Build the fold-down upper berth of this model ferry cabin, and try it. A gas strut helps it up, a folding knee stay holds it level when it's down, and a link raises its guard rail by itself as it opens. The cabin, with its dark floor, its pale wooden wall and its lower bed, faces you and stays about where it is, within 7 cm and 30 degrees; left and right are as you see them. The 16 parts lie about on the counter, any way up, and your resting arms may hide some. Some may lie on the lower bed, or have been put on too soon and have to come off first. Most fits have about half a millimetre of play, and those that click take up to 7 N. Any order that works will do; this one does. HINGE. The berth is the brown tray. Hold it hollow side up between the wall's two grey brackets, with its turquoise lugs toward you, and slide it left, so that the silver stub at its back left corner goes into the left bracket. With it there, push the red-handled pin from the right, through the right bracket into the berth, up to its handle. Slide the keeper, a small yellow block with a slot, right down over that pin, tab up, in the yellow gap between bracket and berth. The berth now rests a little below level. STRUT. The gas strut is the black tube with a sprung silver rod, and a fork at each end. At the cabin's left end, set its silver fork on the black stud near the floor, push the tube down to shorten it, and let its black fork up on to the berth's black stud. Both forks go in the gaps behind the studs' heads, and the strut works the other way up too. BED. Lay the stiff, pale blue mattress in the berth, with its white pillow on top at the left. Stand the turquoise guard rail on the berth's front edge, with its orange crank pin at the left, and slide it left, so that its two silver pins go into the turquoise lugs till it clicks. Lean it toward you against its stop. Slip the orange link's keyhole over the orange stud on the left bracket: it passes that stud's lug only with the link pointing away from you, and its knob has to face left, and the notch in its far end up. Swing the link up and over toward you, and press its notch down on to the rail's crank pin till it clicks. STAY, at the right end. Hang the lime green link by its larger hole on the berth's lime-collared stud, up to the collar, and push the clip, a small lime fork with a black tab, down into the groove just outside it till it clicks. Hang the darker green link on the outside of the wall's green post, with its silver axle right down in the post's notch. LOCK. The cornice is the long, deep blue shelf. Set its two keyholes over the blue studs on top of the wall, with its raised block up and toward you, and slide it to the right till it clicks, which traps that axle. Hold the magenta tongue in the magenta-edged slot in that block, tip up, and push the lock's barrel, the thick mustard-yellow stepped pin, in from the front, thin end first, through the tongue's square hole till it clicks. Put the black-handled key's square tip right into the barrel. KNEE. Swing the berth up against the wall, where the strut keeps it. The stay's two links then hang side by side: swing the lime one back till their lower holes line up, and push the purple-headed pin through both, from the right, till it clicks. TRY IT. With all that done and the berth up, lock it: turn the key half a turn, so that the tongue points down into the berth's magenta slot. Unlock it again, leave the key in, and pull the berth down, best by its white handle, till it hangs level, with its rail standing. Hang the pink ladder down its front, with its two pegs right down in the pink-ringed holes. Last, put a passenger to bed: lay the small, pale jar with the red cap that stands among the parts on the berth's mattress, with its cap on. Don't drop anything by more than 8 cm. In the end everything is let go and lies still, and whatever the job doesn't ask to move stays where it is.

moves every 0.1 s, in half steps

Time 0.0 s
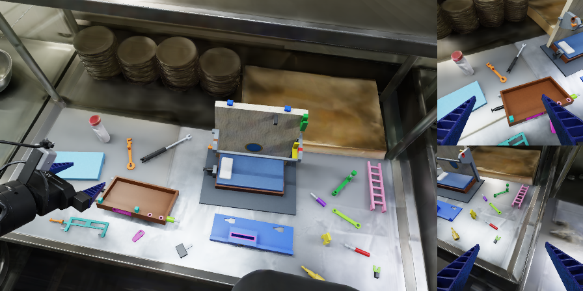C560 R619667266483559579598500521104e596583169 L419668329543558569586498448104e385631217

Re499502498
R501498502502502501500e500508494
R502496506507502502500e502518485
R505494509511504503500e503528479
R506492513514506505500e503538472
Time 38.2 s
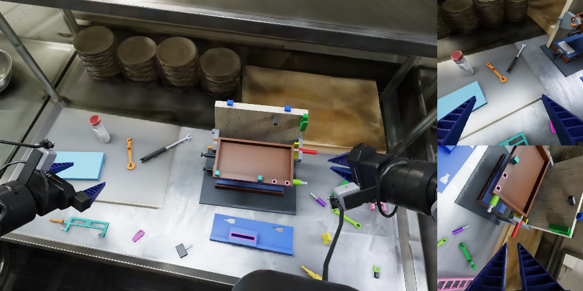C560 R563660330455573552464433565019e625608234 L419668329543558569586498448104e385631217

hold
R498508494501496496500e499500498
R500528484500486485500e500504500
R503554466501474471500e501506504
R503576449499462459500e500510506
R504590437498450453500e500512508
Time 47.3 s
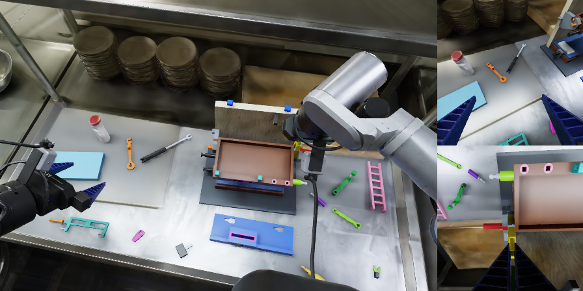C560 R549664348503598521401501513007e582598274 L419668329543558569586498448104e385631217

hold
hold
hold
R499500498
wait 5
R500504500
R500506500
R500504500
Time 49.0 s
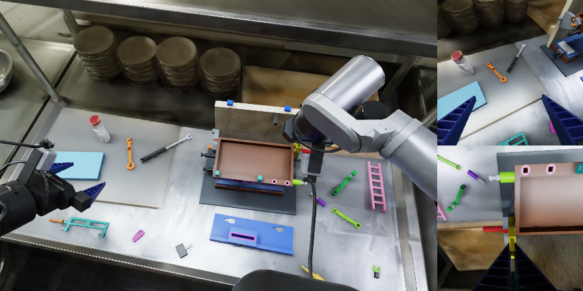C560 R549666348504598521401501513007e582597274 L419668329543558569586498448104e385631217

hold
R500504500
R500504500
R500506500
R500506500
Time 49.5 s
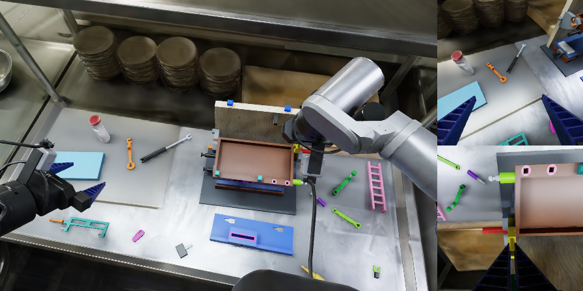C560 R549666348504598521401501513007e582597274 L419668329543558569586498448104e385631217

R500506500
R500504500
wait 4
R500504500
R500506500
R500506500
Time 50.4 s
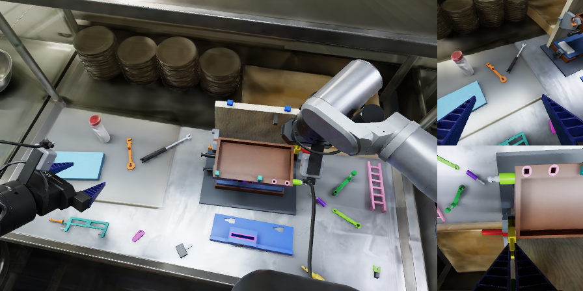C560 R549668348504598521401501513007e582598274 L419668329543558569586498448104e385631217

R500506500
R499504498
R499504498498500501494
R500504500
R500504500
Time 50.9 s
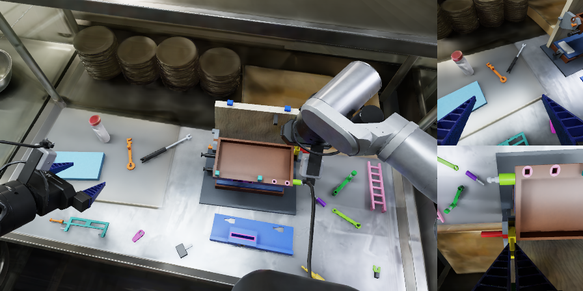C560 R549669348503598520401501513007e582598274 L419668329543558569586498448104e385631217

R500504500
R500506500
R499506498
R499504498
R499504498e494492500
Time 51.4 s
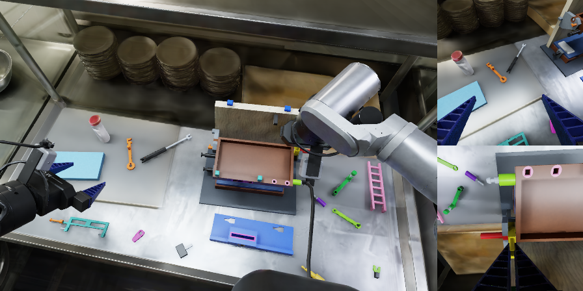C560 R549670348503598520401501513007e582599274 L419668329543558569586498448104e385631217

R499506498
R500504500
R499504498
R499504498
hold
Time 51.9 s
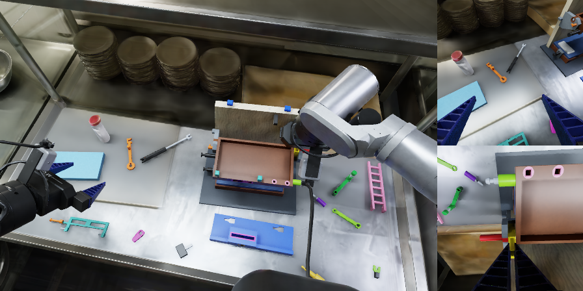C560 R549671348503598520401501513007e582598274 L419668329543558569586498448104e385631217

hold
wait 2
R500502500498500501514
R500502500498500501509
R500500500500500500506
hold
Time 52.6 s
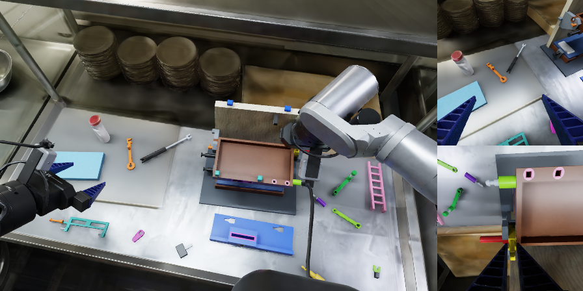C560 R549671347503598519401501513016e582598274 L419668329543558569586498448104e385631217

hold
hold
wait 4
R499482496e502498499
R497450488e505496497
R496442486e507496496
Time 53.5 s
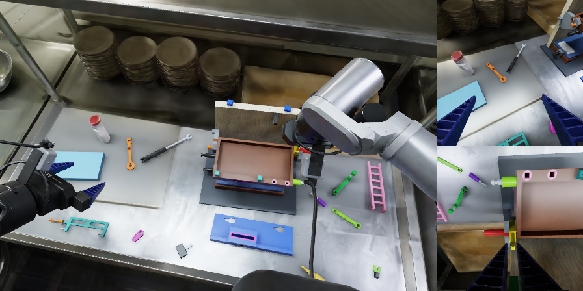C560 R549665346504598520401501513016e582597273 L419668329543558569586498448104e385631217

R496470493e504500499
R499496498
hold
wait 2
Le500500500
L501502502497498497500e499504502
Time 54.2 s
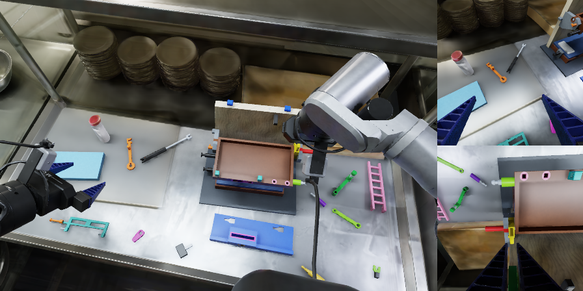C560 R549662346503598520401501513016e583597273 L419668329543558569586498448104e385631217

L502506506495494491500e500508506
L502510508493492488500e498510509
L503512510491488482500e499514513
L506516513488486478500e498516517
L508518514485484475500e499520521
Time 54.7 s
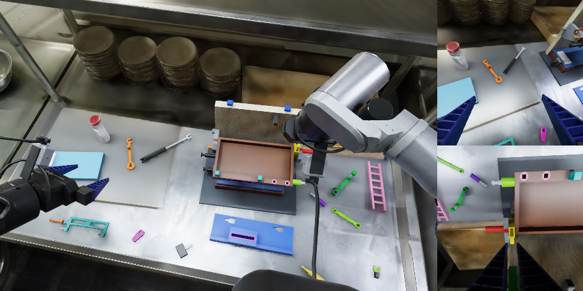C560 R549663346503598520401501513016e583597273 L420671331545557568589480458104e385634220

L509520518483484474500e498522525
L511524520480482472500e499522529
L514526521477480469500e500522531
L518528522477480467500e501524533
L521530523474480465500e502524537
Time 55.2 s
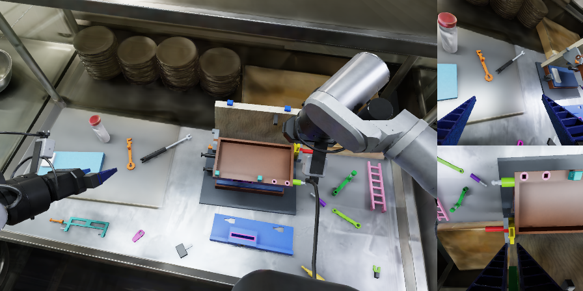C560 R549663346503598520401501513016e583597273 L424678336549557565584449481104e385640227

L525532522470480465500e504524538
L527534524468478465500e505524542
L530534525468476465500e506522544
L531536525464476466500e508520545
L534536526463478469500e509516549
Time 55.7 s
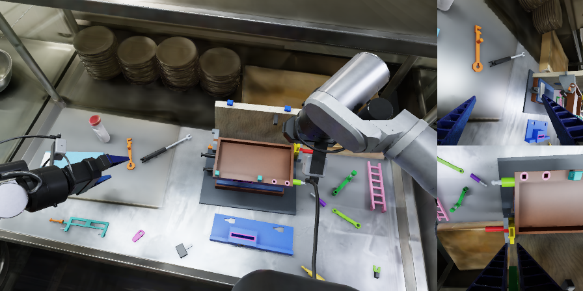C560 R549663346503598520401501513016e583597273 L432687342555559559563424518104e387646238

L536534526463478471500e510514551
L535534524461476471500e511512551
L535534524458476474500e514510552
L533534524458476476500e514506554
L533530524459474478500e516502552
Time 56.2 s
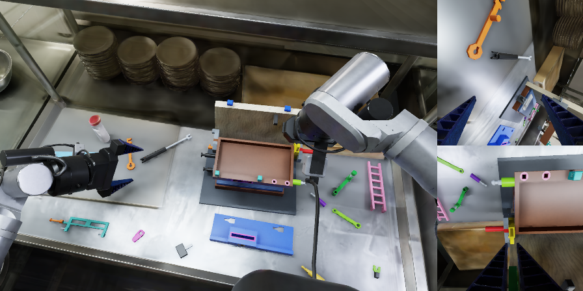C560 R549663346503598520401501513016e583597273 L441695348558565549534426558104e390648251

L532530520458474482500e515500550
L528528521460474484500e518498551
L525526522461474486500e517494549
L520524522460472490500e519492549
L518518520463472491500e518490545
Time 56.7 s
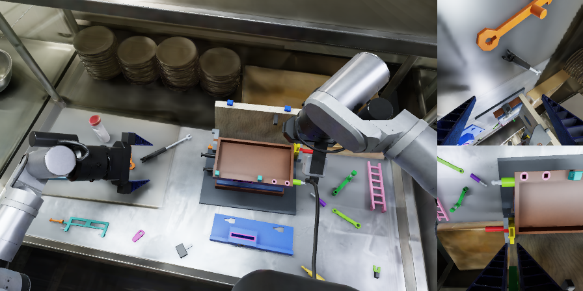C560 R549663346503598520401501513016e583597273 L448702353557573538506450587104e395647264

L513516519465472493500e518486543
L508514521467472494500e519484540
L505510519470472498500e519484539
L501510518471470499500e518482535
L497506519473472501500e517480533
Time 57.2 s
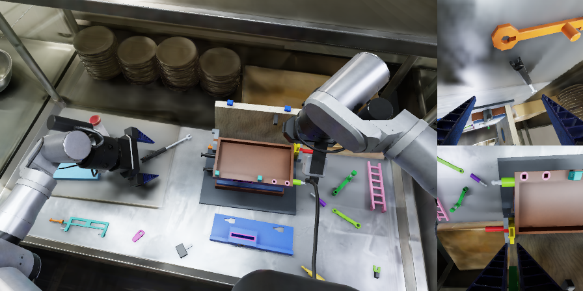C560 R549663346503598520401501513016e583597273 L450706358551581530480478595104e399644273

L493504520475474500500e517480531
L491500519480474501500e515482527
L488498518482474503500e512482522
L488498516484476502500e511482520
L488498516486478502500e511484518
